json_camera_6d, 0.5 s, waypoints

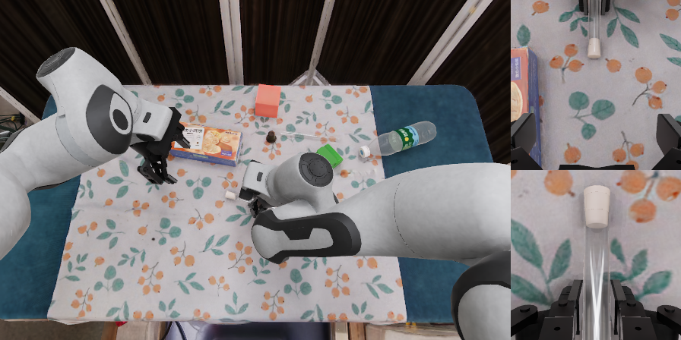R -2 84 856, -34 26 90, 26 -90 36, 19. L -178 -17 724, 35 44 83, -26 90 -36, 85. Camera 852, 0 -36 -93
{"right": {"position": [-0.002, 0.084, 0.856], "rotation": [-0.902, -0.357, -0.242, 0.259, -0.897, 0.359], "gripper": 0.019}, "left": {"position": [-0.178, -0.017, 0.724], "rotation": [0.900, 0.084, -0.428, -0.257, 0.896, -0.363], "gripper": 0.085}}

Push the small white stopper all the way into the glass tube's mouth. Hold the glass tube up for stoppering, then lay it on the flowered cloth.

{"right": {"position": [0.001, 0.083, 0.849], "rotation": [-0.903, -0.355, -0.240, 0.259, -0.898, 0.355], "gripper": 0.039}, "left": {"position": [-0.179, -0.018, 0.725], "rotation": [0.901, 0.086, -0.425, -0.255, 0.898, -0.358], "gripper": 0.085}}
